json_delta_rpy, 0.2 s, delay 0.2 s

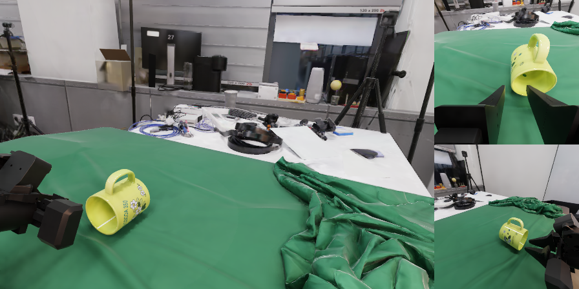R 343 84 79, 90 1 -44, -1 -100 -4, 31. Camera 85 -298 352, 87 34 -34, 38 -92 6

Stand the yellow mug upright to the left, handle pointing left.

{"arm": {"position": {"x": 2.2, "y": 0.6, "z": -1.1}, "rotation": {"roll": 0.9, "pitch": -1.2, "yaw": -0.2}}}
